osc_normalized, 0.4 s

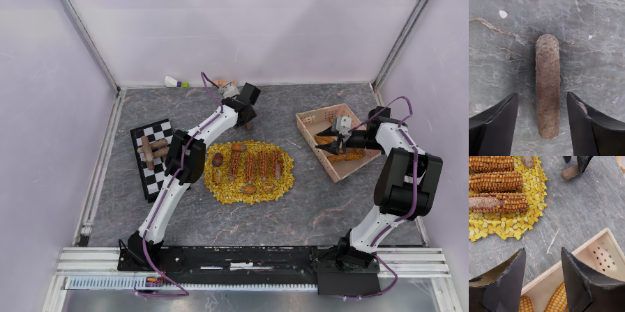R 362 -245 148, 28 91 -30, 93 -19 30, 37. L 545 11 30, 64 10 -76, 45 -85 27, 47. Camera -153 0 959, 49 4 -87, 1 -100 -4

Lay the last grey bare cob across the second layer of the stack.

[0.000, 0.000, 0.000, 0.000, 0.000, 0.000, 0.09, -0.006, -0.003, -0.084, 0.005, 0.010, 0.008, -0.14]
